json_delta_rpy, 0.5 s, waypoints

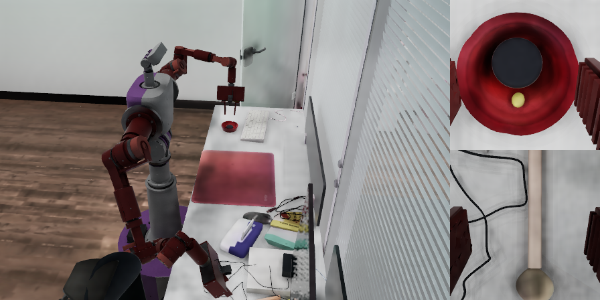R 411 -710 116, 42 14 -90, 31 -95 0, 50. L 310 514 110, -1 -38 -92, -100 1 1, 49. Camera 493 -1560 1264, -8 82 -56, 99 10 0

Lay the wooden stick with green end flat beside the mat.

{"right": {"position": {"x": -1.9, "y": -3.4, "z": -12.7}, "rotation": {"roll": -0.1, "pitch": 0.0, "yaw": -0.1}, "grip": 0.47}, "left": {"position": {"x": 1.3, "y": -0.6, "z": 1.8}, "rotation": {"roll": 0.1, "pitch": 0.1, "yaw": 0.0}, "grip": 0.52}}
